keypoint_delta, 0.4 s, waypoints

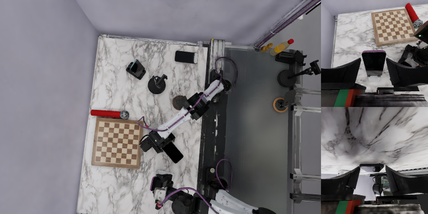R 39 1041 -144, 20 95 -24, 75 1 66, 86. L -23 896 -326, -88 43 18, 21 1 98, 87. Camera 1054, 0 100 8, 100 0 0

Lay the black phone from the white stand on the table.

R499473499495501499501501505 L500500500501500504499500496
